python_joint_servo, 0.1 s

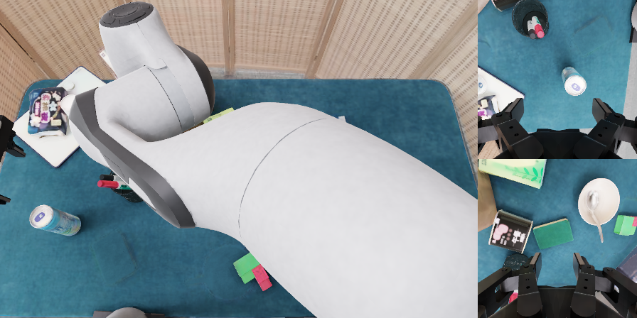R joints 48 10 -7 -113 7 113 44, 392 128 234, -19 -5 -98, -75 -63 17, 41. L joints 11 -34 16 -150 12 116 64, 311 428 290, -3 1 -100, -100 -1 3, 85. Camera 152 -12 847, 36 2 -93, 5 -100 0
right.servo_j([0.841, 0.172, -0.116, -1.981, 0.119, 1.973, 0.762])
right.gripper.move(0.041)
left.servo_j([0.193, -0.599, 0.287, -2.626, 0.201, 2.017, 1.115])
left.gripper.move(0.085)

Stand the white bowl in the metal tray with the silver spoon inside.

right.servo_j([0.831, 0.157, -0.119, -2.080, 0.060, 1.996, 0.693])
